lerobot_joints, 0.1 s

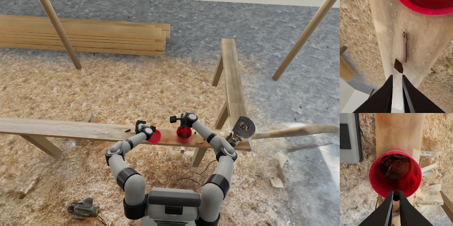R joints -57 22 -57 -78 -14 39 -75, 541 -59 179, 1 11 -99, 100 5 2, 8. L joints -49 31 -69 -76 -34 51 -55, 541 276 89, 28 42 -86, -95 -1 -31, 12. Camera -98 23 1357, 53 2 -85, 6 -100 2
{"right_j1.pos": -57.0, "right_j2.pos": 21.7, "right_j3.pos": -57.2, "right_j4.pos": -78.4, "right_j5.pos": -14.5, "right_j6.pos": 38.7, "right_j7.pos": -74.6, "right_grip.pos": 9, "left_j1.pos": -49.2, "left_j2.pos": 31.5, "left_j3.pos": -69.3, "left_j4.pos": -75.6, "left_j5.pos": -33.6, "left_j6.pos": 50.9, "left_j7.pos": -55.1, "left_grip.pos": 14}

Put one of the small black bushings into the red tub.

{"right_j1.pos": -57.1, "right_j2.pos": 21.6, "right_j3.pos": -57.4, "right_j4.pos": -77.4, "right_j5.pos": -14.6, "right_j6.pos": 39.2, "right_j7.pos": -75.3, "right_grip.pos": 0, "left_j1.pos": -49.2, "left_j2.pos": 31.5, "left_j3.pos": -69.3, "left_j4.pos": -75.6, "left_j5.pos": -33.6, "left_j6.pos": 50.9, "left_j7.pos": -55.1, "left_grip.pos": 14}
